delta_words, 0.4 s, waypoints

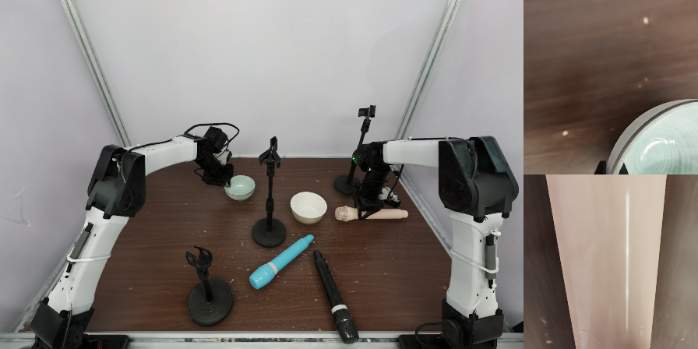R 323 611 554, -5 100 -2, 1 -2 -100, 34. L -124 596 682, 29 90 33, 95 -22 -24, 7. Camera 645, 0 63 78, 100 0 0

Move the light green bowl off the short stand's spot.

R right 2 down 13 away 2 cw 1 close 34 L right 1 up 14 away 1 tipaway 0 close 7
